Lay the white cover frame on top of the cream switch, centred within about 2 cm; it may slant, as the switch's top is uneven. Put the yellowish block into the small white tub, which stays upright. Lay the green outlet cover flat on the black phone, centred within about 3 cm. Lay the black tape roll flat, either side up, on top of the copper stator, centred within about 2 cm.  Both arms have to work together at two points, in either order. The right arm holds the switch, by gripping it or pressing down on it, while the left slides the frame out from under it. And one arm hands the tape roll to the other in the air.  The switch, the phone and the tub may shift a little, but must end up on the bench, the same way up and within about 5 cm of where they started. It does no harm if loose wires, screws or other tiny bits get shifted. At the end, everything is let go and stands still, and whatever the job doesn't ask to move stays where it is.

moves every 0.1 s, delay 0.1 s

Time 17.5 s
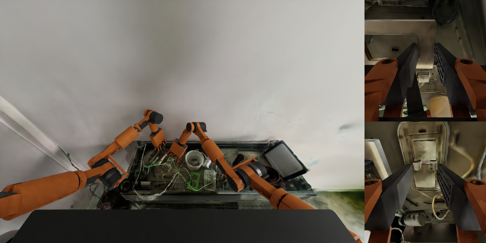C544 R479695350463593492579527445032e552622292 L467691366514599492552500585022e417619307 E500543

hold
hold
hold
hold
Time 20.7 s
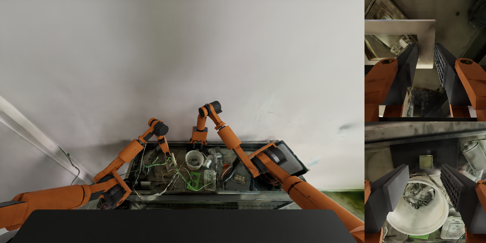C544 R525679368501599510599500489042e571619303 L477693362516599505470500595022e422630296 E500543

hold
R500506501 L500500500500500500514
R501511501 L500500500500500500512
R502522502500499500500 L501500500500500500509
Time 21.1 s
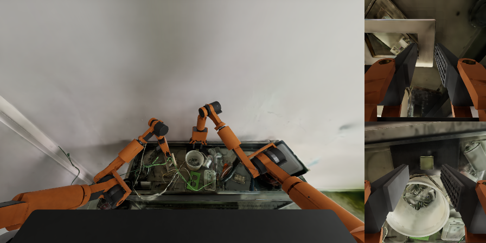C544 R525680368501599510599500489042e571620303 L477693361516599505470500595028e422630296 E500543

R501531504500498500500
R501527503 L500493500
R501520502500499500500 L500486500
R501515502 L500477500
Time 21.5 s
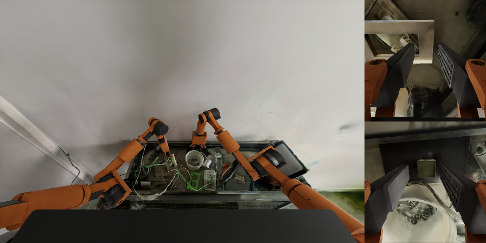C544 R525691369500599510600501491042e571622301 L477691362516599505470500595033e422630296 E500543

R501512501 L500470500
R500506501e495503496 L500468501501513502500
Re495502496 L500468500501525504500
L500465501501529505500
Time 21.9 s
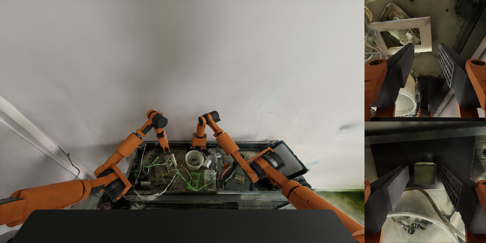C544 R526695370501599510600500491042e570623300 L478679361515599504484499599033e423625301 E500543

L500461501502532505500
L499460501502533506500
L499460501501533506500e496461526
L500464501501529505500e495462523
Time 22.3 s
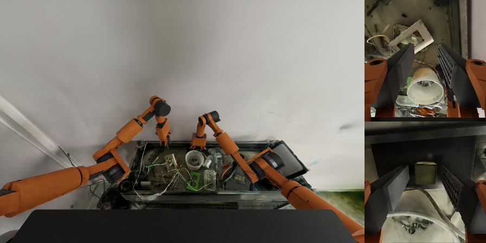C544 R526695370501599510600500491042e570623299 L478662361507600500534497594033e422612311 E500543

L499468502502525505500
L499478501501517503500
L500487501500510502500
L500494500500505501500
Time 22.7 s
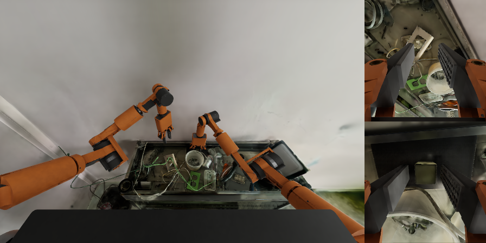C544 R526695370501599510600500491042e570623299 L477651362501600500563499578033e422600318 E500543

Le496495503
Le496496502
hold
hold
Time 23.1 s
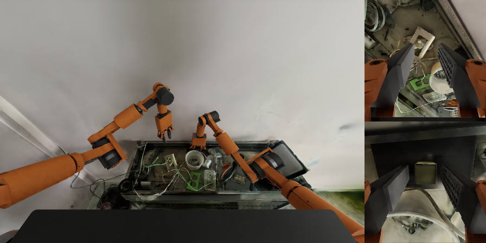C544 R526695370501599510600500491042e570623299 L477650361501600500565500576033e421598319 E500543

hold
R500500500500500500495 L496500498
R500500500500500500495 L492500496500501500500
R500500500500500500492 L483500492499503499500
R501501500500500500492 L475500488499504499500
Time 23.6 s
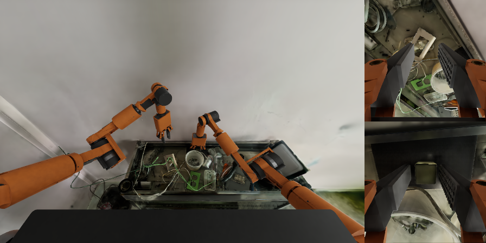C544 R526695370501599510600500491037e570623299 L475649360501600500566499575033e418600319 E500543

R500500500500500500492 L465500484498505499500
R500500500500500500492 L459500481498507499500
R500494500500500500492 L456500479498507499500
R500487500500500500492 L455500478498507499500
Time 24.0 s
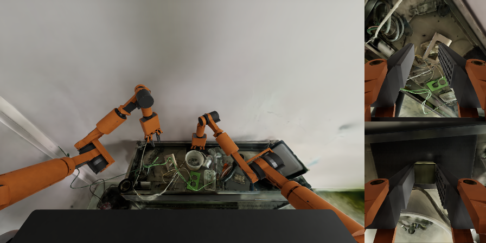C544 R526695370501599510600500491025e570623300 L459649353503600498573499569033e404605316 E500543

R500471501500500500492 L455501479498507499500
R500457501500500500495 L455501479498507499500
R500454501501500500495 L455500478497507498500
R500456501501500500506 L455500478497507498500
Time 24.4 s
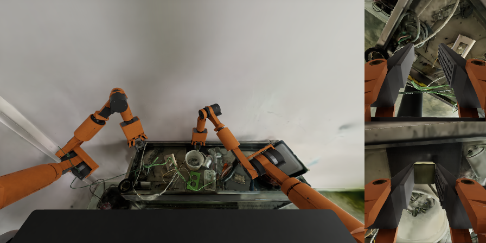C544 R525681370501599510600500492024e570620302 L440649344505600494580500560033e387610311 E500543

R497470492e492495501 L455500478498507499500
R493484483e490505493 L455500478498507499500
R488498468 L461504477498507499500
R485505459 L467507475498508499500
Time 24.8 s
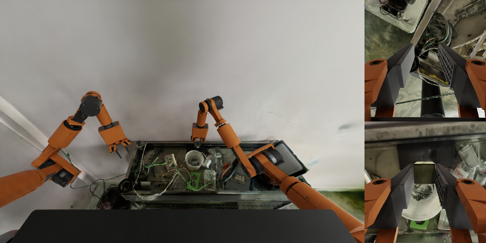C544 R523670365501599511600500492024e568619301 L421649335506599490586499550033e371613303 E500543

R489518466 L478514471495505497500
R492528476 L486519470492501496500
R496536487 L496526467491500496500
R499540495 L504530465491500496500
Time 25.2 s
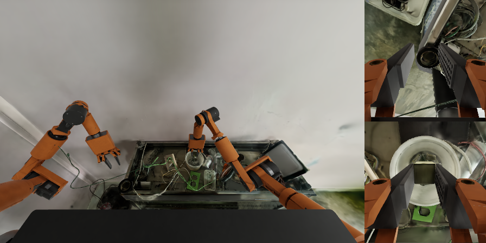C544 R519678352500599511600500492024e566628293 L412655322510598481589500545033e361617293 E500543

R501531498 L506527470492500496500
R501522498 L505522475494500497500
R500516499 L503514483496500498500
R500513499 L502509490497500499500
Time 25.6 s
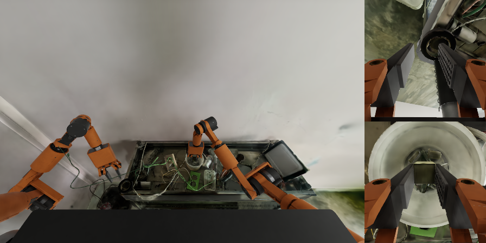C544 R518690351500599511600501492024e568633289 L415666310514595471589500545033e359624285 E500543

R500507500e504499503 L501504496
R500502500e504498504
hold
hold
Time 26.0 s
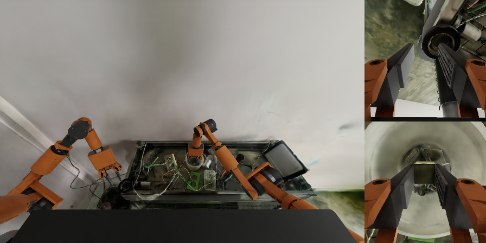C544 R519693351501599511600500492024e569633288 L415667309515594470589500545033e359626283 E500543

hold
R500500500500500500514
R500500500499500500512
R500500500500500500509
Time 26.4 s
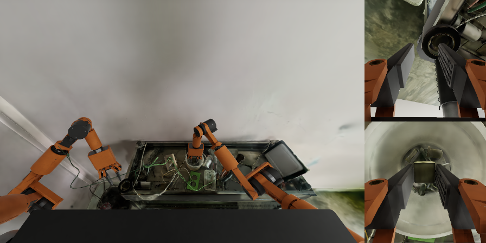C544 R519693351501599510600500492031e569633288 L415667309515594470589500545033e359626283 E500543

hold
R500493500
R501486500e503494509
R500470500e502489514
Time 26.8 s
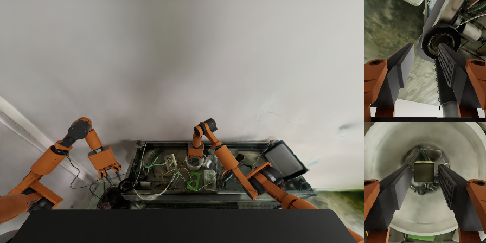C544 R519692351501599511600500492035e569632289 L415667309515594470589500545033e359626283 E500543

R500457501
R501464492499502500500
R503475482498504500500
R507488464496508501500
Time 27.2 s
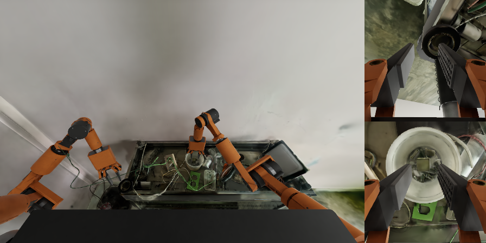C544 R520677348501600510599500489035e569629293 L415667309515594470589500545033e359626283 E500543

R510497449494511501500
R509505451493511501500
R508508459494510501500
R505522475497505500500
